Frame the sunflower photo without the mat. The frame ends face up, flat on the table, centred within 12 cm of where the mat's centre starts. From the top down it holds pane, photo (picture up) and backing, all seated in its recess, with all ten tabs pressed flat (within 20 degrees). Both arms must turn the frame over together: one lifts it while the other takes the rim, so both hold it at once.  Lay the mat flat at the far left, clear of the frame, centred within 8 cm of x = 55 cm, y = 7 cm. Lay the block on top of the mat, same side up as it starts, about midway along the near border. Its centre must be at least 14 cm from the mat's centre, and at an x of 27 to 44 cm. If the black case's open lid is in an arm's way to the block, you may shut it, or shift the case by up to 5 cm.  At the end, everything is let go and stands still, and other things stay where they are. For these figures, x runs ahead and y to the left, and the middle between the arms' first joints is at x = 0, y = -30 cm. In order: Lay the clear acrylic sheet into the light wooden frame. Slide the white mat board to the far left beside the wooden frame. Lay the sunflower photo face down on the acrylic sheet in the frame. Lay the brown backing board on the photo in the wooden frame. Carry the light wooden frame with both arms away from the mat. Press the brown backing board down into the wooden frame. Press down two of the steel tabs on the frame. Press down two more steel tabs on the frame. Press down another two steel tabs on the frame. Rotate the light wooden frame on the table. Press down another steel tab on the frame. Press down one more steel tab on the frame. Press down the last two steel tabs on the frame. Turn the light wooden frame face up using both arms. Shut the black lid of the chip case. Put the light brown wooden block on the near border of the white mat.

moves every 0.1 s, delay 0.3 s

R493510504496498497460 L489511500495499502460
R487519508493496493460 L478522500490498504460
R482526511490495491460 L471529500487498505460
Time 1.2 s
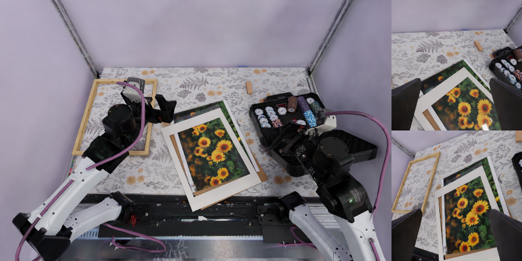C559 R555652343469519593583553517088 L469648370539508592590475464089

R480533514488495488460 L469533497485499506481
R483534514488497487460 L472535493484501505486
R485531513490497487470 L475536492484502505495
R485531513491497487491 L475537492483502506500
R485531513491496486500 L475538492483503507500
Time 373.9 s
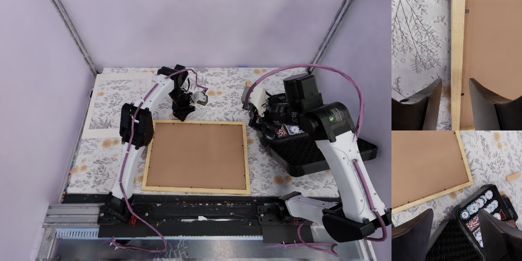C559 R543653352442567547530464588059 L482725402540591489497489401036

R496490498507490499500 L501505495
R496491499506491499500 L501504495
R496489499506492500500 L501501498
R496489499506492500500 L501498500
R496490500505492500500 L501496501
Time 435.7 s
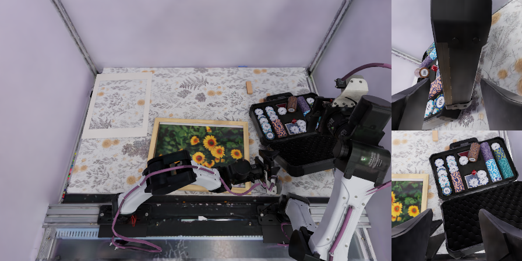C559 R586643350504546589600502495061 L577706340598502522513577437065

L503497504491500499492
L501492507487500498500
L501484511482500496500
L500475516478499494500
L498466521474499491500
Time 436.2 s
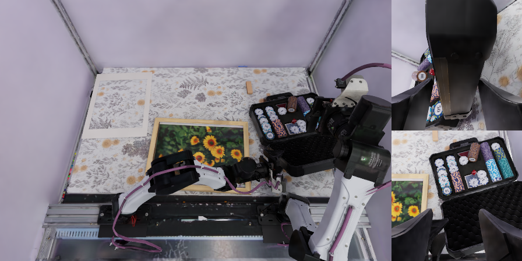C559 R586643350504546589600502495061 L580708340598504522511575434057

L496458526472498489500
L495452527471499488500
L496446529472498486500
L494441536471496484500
L493441540470495484500
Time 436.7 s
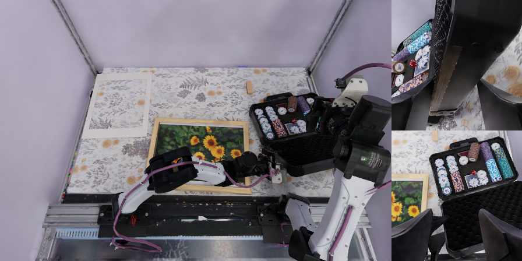C559 R586643350504546589600502495061 L580711343598511518510554416057

L493444544470494484500
L492448547471492485500
L491452550471491486500
L489455552472491486500
L488460553472491487500
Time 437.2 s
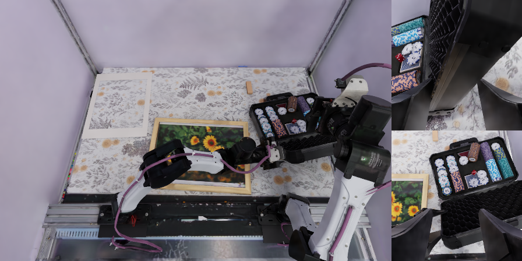C559 R586643350504546589600502495061 L579703348599510514511522403058

L487465552472491488500
L487473549472492489500
L489480543471495490500
L492489538471496491500
L493498534470496492500
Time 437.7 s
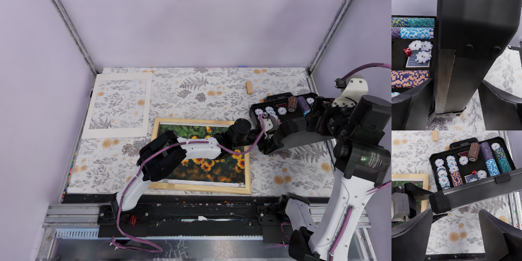C559 R586643350504546589600502495061 L576695363598505519520488403057

L493507532469496494500
L493512531468495495500
L493514531468495496500
L493515531468495496500
L493516529468496497500
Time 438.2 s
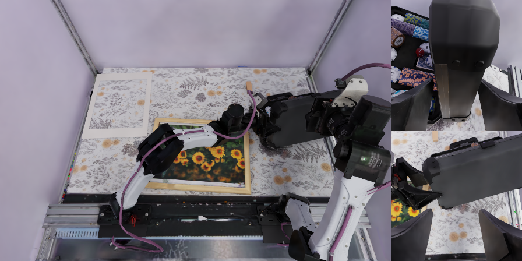C559 R586643350504546589600502495061 L573693375597503525523457413057

L493516528468496497500
L495515523469497496500
L497511519472498495500
L498505513478499495500
L500499509482500495500
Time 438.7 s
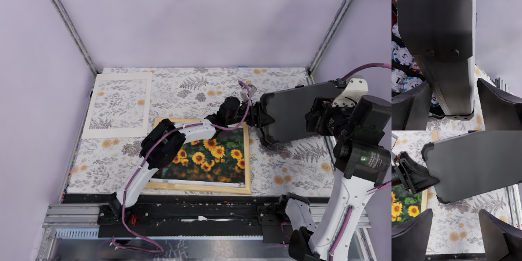C559 R586643350504546589600502495061 L570701386594512531530429436057

L501493506485501494500
L502487506488501493500
L503485505490501493500
L503482504493502493500
L503481504494502493500
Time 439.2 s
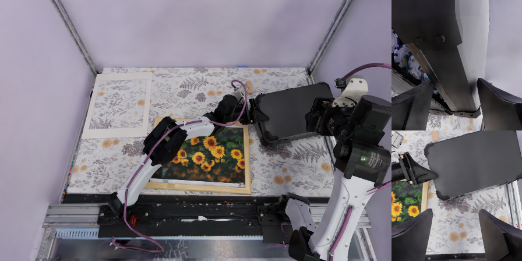C559 R586643350504546589600502495061 L568710391592520532533416458057

L503481505494502493500
L502481506494502492500
L503479505496502492500
L503476504499502492500
L504473504501502492500
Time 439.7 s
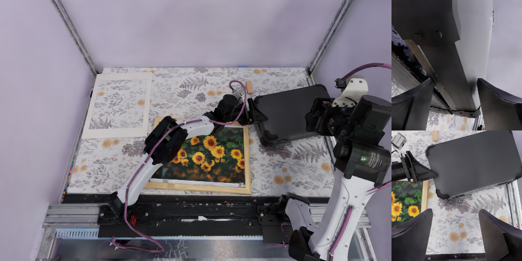C559 R586643350504546589600502495061 L567713392592525531535412468057

L504472504502502492500
L504472504503502492500
L504472504503502492500
L504472503503502492500
L504473503504502493500
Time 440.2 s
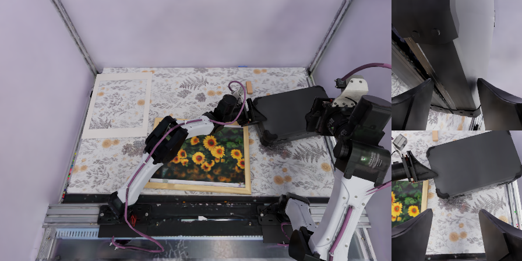C559 R586643350504546589600502495061 L567714392592526531534410472057

L504476504505501494500
L504480504505500495500
L504484504505499496500
L502489503504498497500
L501494503503498498500
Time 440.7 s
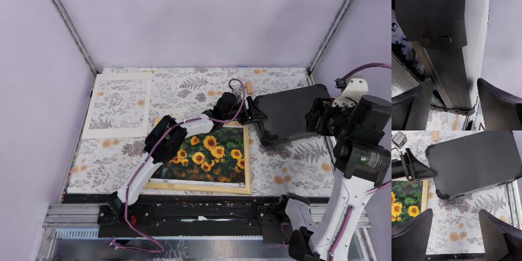C559 R586643350504546589600502495061 L567710392594522527530409472057

L501497502503498499500
L500498502
hold
L499502500
L499503500
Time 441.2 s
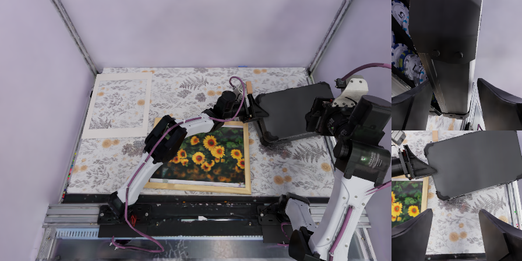C559 R586643350504546589600502495061 L568707392594518528526409469057

L499504499
L499505499
L499504499
L499504498
L499504498
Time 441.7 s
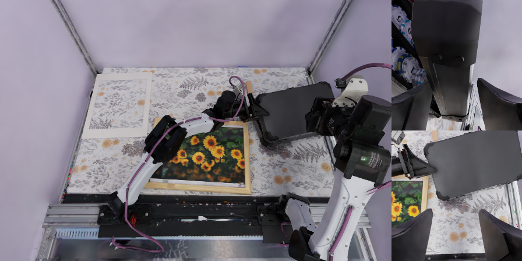C559 R586643350504546589600502495061 L568706393594517529526409469057

L499504498
L499504498
L498509500494501500500
L497513502489501499500
L495516504485501498500
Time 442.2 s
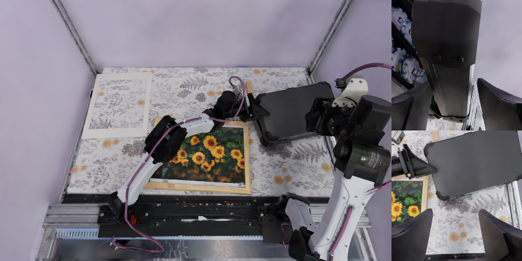C559 R586643350504546589600502495061 L568707393594517530527409468057

L493520506482500498500
L492523506482501498500
L492527504481502498500
L491528503482503498500
L489528502483503498500
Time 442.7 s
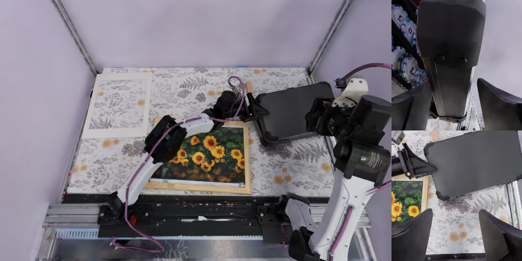C559 R586643350504546589600502495061 L568707394594517530525406477057

L489526501485503499500
L488524500487503499500
L489521499488503499500
L489519498490504499500
L488516497491504499500
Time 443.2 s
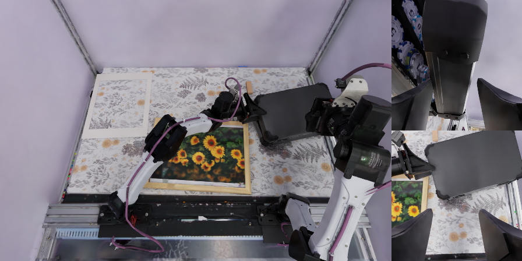C559 R586643350504546589600502495061 L566710395594518529523404486057

L487512497492504499500
L483508496494503499500
L480502495496503499500
L470494491501502504500
L463482489506501507500
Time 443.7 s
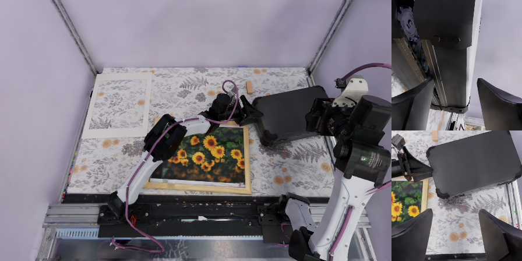C559 R586643350504546589600502495061 L563713394594518527522403490057

L469481492507501507500
L480486498505501505500
L489504502500501505500
L491526502495500507500
L491532502493500507500
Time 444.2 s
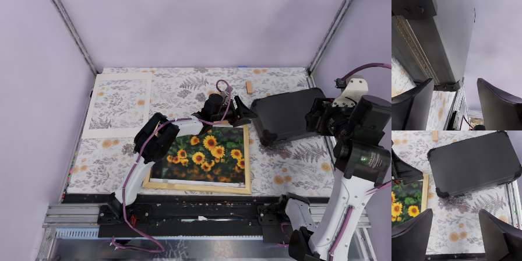C559 R586643350504546589600502495061 L556702390595516528522404480057

L491532502492500507500
L491531502492500507500
L493527501493500506500
L496523499494501505500
L500519497496501503500
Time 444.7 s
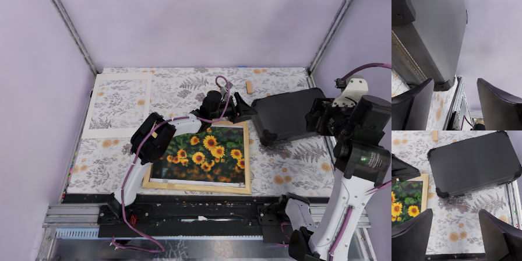C559 R586643350504546589600502495061 L554702390594517529523405479057

L501513497497501502500
L501505498
L502497498
L502493499
L501494500
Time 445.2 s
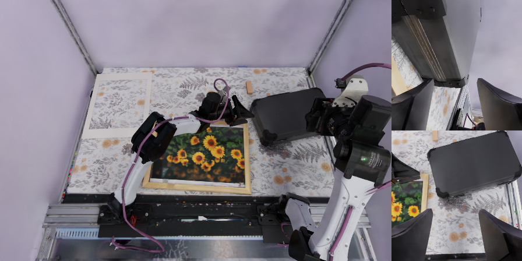C559 R586643350504546589600502495061 L553710390593524527528405485057

L500494501
L500494501
L501494501
L501494501
L501494501
L501494501
L500494501
L501494501
L500495501
L501495501
L487489501
L473484501
L467481499
L459473502
L458468503503501498500
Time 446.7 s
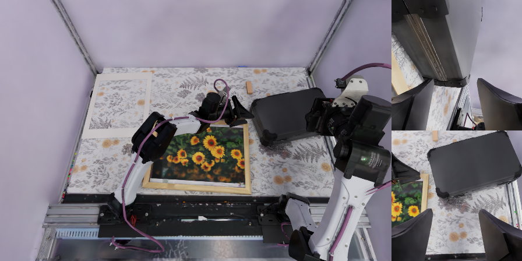C559 R586643350504546589600502495061 L551711389593524527529405486057

L462474499503502498500
R497507512499500500495 L461482499503501504500
R494515525498500500495 L459490499503500510500
R493519534 L459495498502499515500
R494521541499500500500 L454498498502499518500
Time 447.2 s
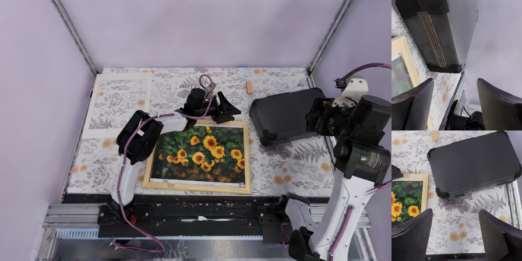C559 R586643350504546588600502494060 L536703392593523529528405487057

R498518543501502499500 L451505498500498520500
R497513541502502499500 L451512498499498521500
R494511542503501499500 L448518498497497522500
R493511543503501500500 L447519498497496523500
R493513542503501500500 L448517498497496522500
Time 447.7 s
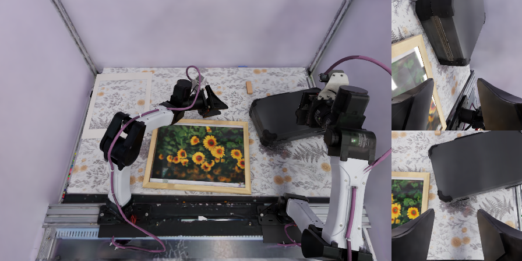C559 R583654362501553585600502497056 L520697395588534534541411483057

R493515542503500500500 L447512499499496522500
R492513542503500500500 L447508500500496522500
R491512541503500500500 L449505501500497522500
R490513542 L448502502501497522500
R489514542503499500500 L447501503501497522500
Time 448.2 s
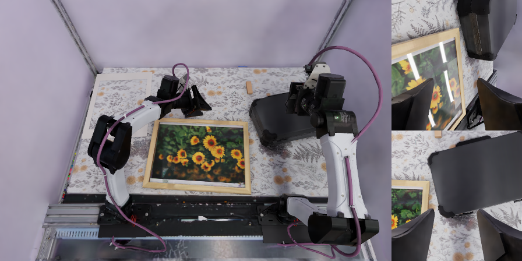C559 R581662378501556583600502498056 L502702396576553537561421488057

R490513540 L448502501500497521500
R489514541502499500500 L446502500500496521500
R488515541 L446501500500496522500
R488513540502499500500 L447500499500497521500
R487510542504499500500 L447498500500497521500
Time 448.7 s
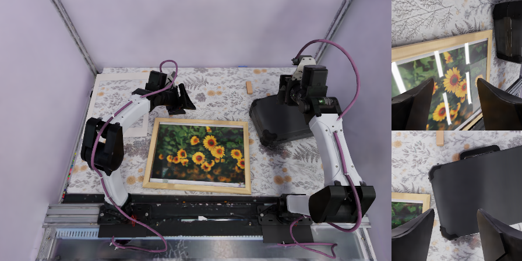C559 R578671392500558581600501499056 L485703399561567542576436490057

R487506543505499500500 L445498500500497521500
R487503544506499500500 L446499499500497521500
R486504544506499500500 L446498498500497522500
R485506544505499500500 L446497498500497522500
R485507544505500500500 L446496498500497522500
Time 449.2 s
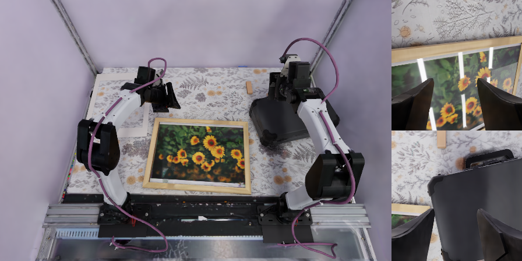C559 R574684406498563578600501501056 L467704401544578545588453494057

R484507544505500501500 L445495499500496521500
R484508544505500501500 L444495499499496521500
R484508543505499501500 L445495499499496521500
R484508544504499500500 L445495499499496522500
R483509544504499500500 L445498498499497522500
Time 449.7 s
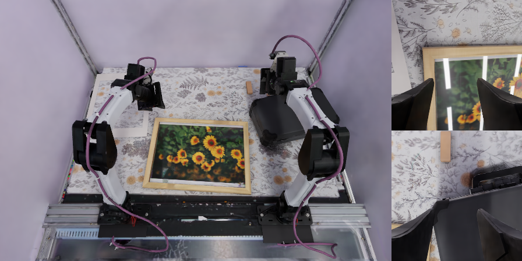C559 R570694420498564576600501502056 L450705403524584548596473499057

R483509543503499500500 L445499498498496522500
R484512541503499500500 L459498497497498517500
R485515539 L473497496497499512500
R486516536502500500500 L486498495497500508500
R487520533 L491500493496500505500
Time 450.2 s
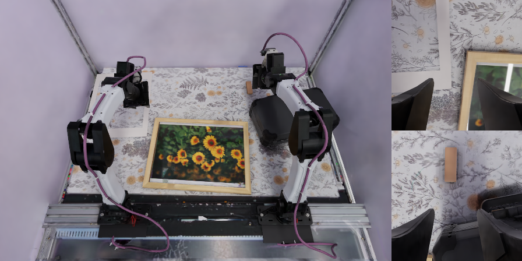C559 R566703435496565576600501504056 L433704405505586551600493503057

R488520532504500501500 L493501493496500504500
R490519527504500501500 L493501493496500504500
R491509522505500501500 L495501494496500503500
R491504520505500501500 L497500496497500502500
R492499519506500501500 L498501498
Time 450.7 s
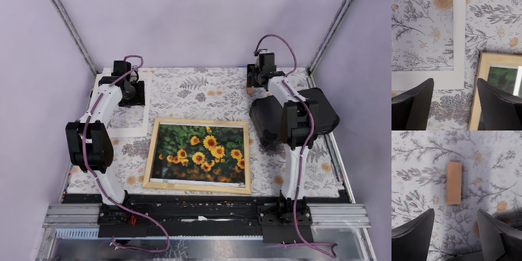C559 R564717445497567574600501504056 L430704405501586550600497503057

R492499519506500501500 L500503499
R492502516505500500500 L500504499
R493502514504500500500 L501504500
R493499513505500500500 L500504501
R493496513505500500500 L501504501
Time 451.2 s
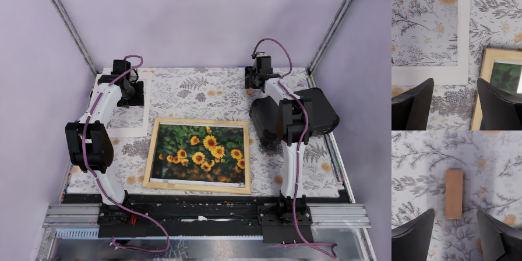C559 R564723449497567574600501504056 L429703404499587549600499503057

R493495513505500500500 L501503501
R493496513505499500500 L501502501
R493496512504499500500
R493494510504500500500
R493491509504500500500
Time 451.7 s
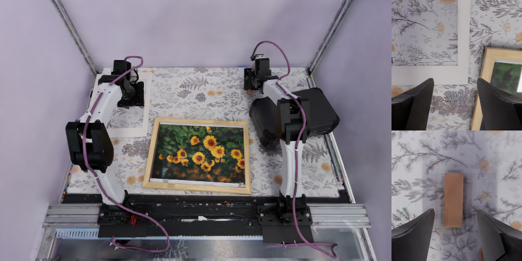C559 R564727451497567574600501503056 L429704404499588548600499503057

R493489508504500500500
R493488508505499500500
R493488508504499500500
R494489507504500500500
R495492505
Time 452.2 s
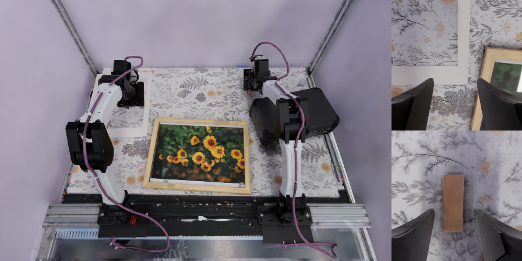C559 R564728452497567574600501503056 L429704404499588548600499503057

R497497502
hold
R502501499
R502501499
R502501499
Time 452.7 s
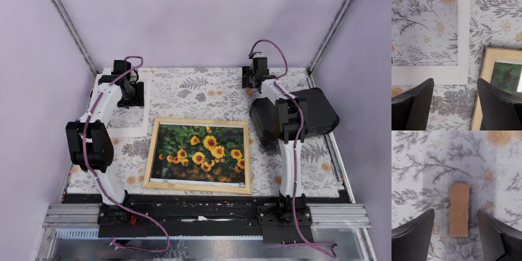C559 R561725454496564577600501504056 L429704404499588548600499503057

R502501499
R502501499
R501501499
R502501499
R501501499
R501501499
R501501499
R501501499
R501501499
R501501499
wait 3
R501511498
R501522497500502500500
R501524497
R501523498
R501515501
R500510502
R500507502
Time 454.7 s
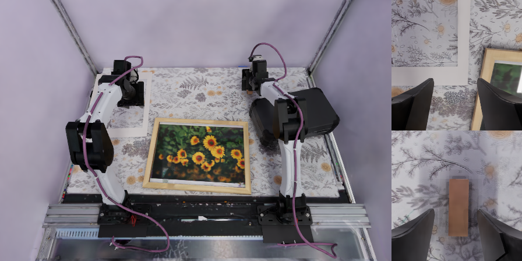C559 R562730453497565576600501502056 L429704404499588548600499503057

R500507501
R500508500499501500460
R500508499499500500460
R500507499499500500464
R500507499499500500485
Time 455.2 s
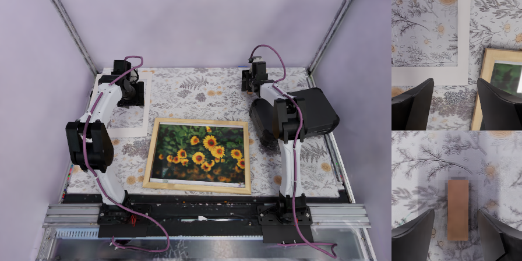C559 R562731453498563577600501502046 L429704404499588548600499503057

R500507499499500500485
R500507498499500500485
R500507498
R500507497
R500507496
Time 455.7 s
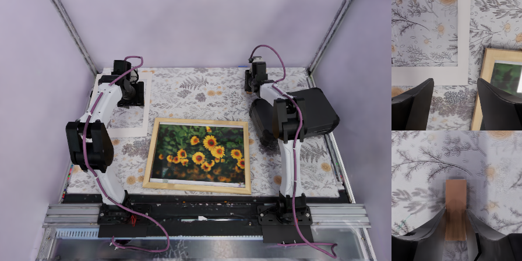C559 R562731454498562578600501502025 L429704404499588548600499503057

R500507496
R500498496
R500488496
R490476492
R479465488
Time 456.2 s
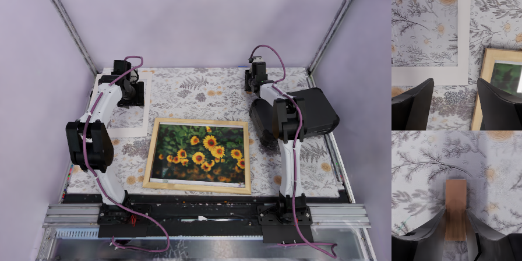C559 R562731454498562579600502502025 L429704404499588548600499503057

R468459482
R457452479499498500490
R457449482501497501490
R457446483504497501490
R461444485506499501490
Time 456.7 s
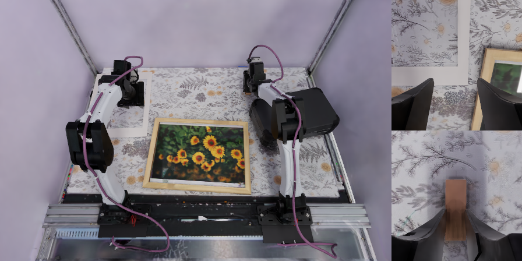C559 R557731450499566575600500501025 L429704404499588548600499503057

R464443487507500501490
R460443487508500501490
R457445486508499502490
R459447486508500502490
R458451486508500502490
